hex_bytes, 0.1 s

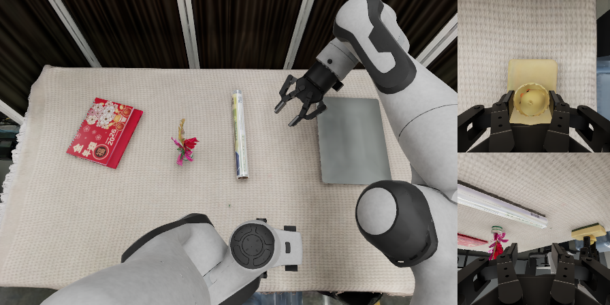R 166 700 379, -61 59 -53, 65 0 -76, 46. L 97 791 35, 17 98 3, -3 4 -100, 44. Camera 846, 1 93 36, 100 -1 0

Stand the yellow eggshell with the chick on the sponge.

800800800800800800750800800800800800800F47
